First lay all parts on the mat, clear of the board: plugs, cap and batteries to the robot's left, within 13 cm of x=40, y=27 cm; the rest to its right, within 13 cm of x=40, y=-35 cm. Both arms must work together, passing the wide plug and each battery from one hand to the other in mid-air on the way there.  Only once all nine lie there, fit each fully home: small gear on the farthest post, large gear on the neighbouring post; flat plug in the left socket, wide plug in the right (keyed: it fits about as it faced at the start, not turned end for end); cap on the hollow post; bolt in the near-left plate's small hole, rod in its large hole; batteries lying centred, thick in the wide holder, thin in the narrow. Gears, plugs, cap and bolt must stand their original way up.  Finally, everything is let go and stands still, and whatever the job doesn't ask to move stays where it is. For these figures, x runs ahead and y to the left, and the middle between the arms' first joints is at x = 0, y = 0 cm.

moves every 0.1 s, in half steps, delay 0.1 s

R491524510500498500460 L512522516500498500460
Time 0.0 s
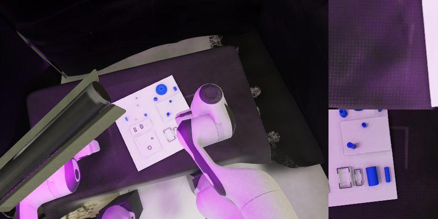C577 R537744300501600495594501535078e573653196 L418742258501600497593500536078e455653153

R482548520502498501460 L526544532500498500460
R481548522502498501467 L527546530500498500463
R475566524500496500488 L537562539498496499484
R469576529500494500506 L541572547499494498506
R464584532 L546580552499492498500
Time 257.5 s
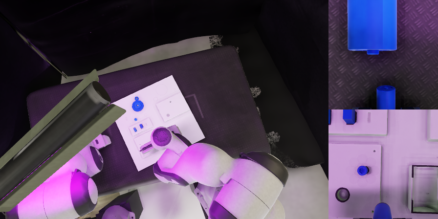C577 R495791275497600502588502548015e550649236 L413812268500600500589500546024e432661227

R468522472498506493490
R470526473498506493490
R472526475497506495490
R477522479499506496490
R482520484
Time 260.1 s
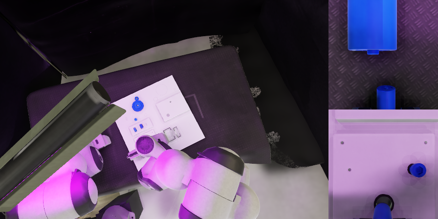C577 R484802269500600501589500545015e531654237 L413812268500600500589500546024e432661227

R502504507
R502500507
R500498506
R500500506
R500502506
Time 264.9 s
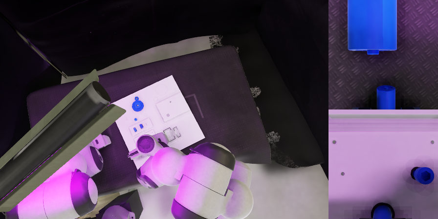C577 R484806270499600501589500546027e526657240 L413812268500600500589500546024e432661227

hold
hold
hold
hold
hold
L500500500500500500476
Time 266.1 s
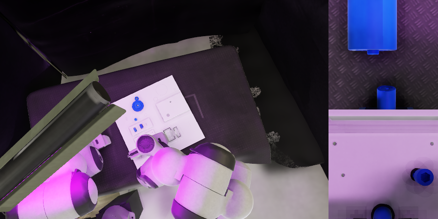C577 R484805271499600502589500546025e530655239 L413812268500600500589500546014e433661226

R505394491 L500462500
R531380502496502499506 L508434500
R558374514496504499506 L520412503
R584404528 L550416506
R598436536 L574430504
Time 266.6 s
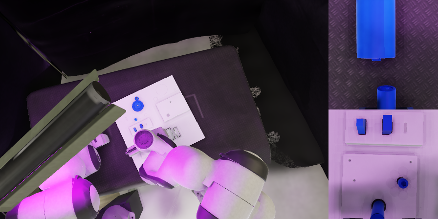C577 R486787276499600501588500548030e546650236 L413804270500600499589501545014e436657221

R603464539 L591446501
R581484523 L572466495
R576490525 L572478495
R577492530 L573486498
R587492539 L584490503
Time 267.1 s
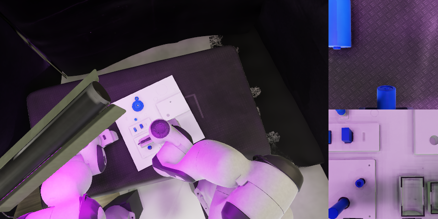C577 R499784284499600501589501545030e560648234 L427798272500600499589500545014e441653213

R571492528 L570492501
R575490529 L576492503
R576488532 L579492506
R585488538 L591492509
R570490526 L573490506
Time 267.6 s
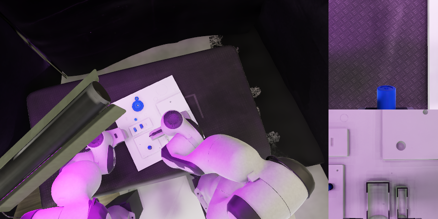C577 R512783293499600501589500545030e565648235 L440798274500600500589500545014e445653213

R571490528 L576490509
R573492529 L578492511
R583492538 L587492514
R567492527 L571494512
R568490532 L573496512
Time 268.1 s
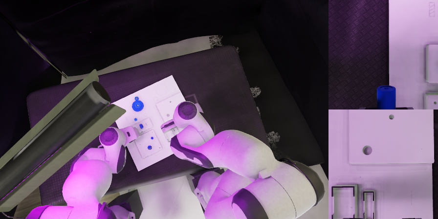C577 R524782301499600501589501545030e569648234 L454797276500600500589500545014e449653212

R571490536 L577498513
R579490543 L587500516
R566490533 L571502514
R569492536 L575506515
R570494538497496495500 L579508516
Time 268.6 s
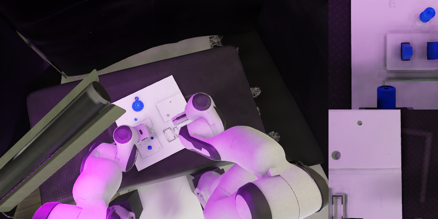C577 R535781309498600502589501545030e572648235 L467795278501600500589499545014e453653212

R581494545497496495500 L588508518
R565498535495498495500 L573508514
R569500536495498495500 L577508515
R570502538495498495500 L579510516
R578502547495498496500 L588508518
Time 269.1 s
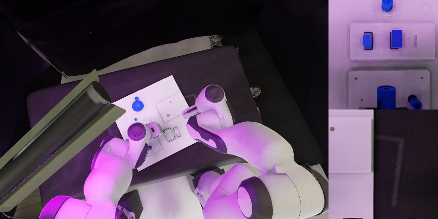C577 R547780317498600503589500546030e572648236 L480795281501600500589499545014e457654214

R563502536495500496500 L573508514
R563502536493500496500 L579510516
R561502536493500496500 L583510517
R564502539493500496500 L592510520
R564504539493500496500 L602512520
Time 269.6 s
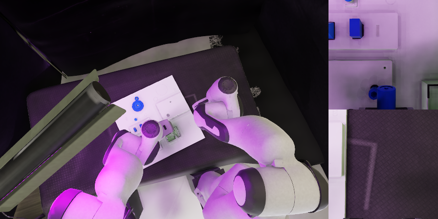C577 R559779326498600503589500546030e570649240 L494795284501600500589499545014e462657217

R559504535493498496500 L602514520
R548504530493498496500 L595518518
R529506516493498496500 L581526516
R513506506493498496500 L565530514
R503506497492500498500 L553532513
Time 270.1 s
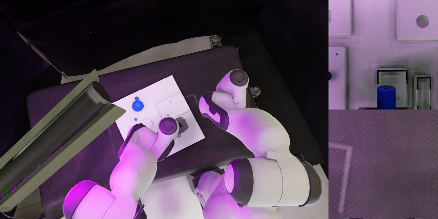C577 R568779332499600504589499546030e566649243 L509796287501600500589499545014e467660220

R500506494492500498500 L543530510
R500504494492500500500 L535522508
R500504492492500500500 L530520504
R500504494 L528520504
R501502496 L527520501
